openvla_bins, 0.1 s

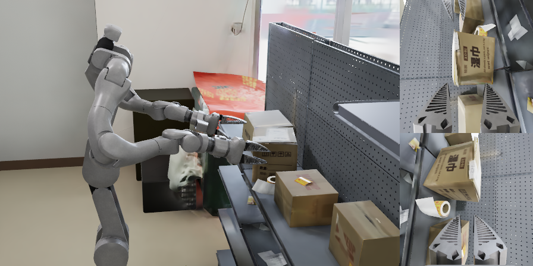R 259 91 1801, 91 19 38, 29 -93 -24, 38. L 188 2 2086, 94 32 -10, -26 89 36, 104. Base. Camera 875, 0 -94 -34

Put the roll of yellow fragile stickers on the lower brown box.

129 127 124 128 128 128 85 129 131 111 117 124 134 226 128 128 128
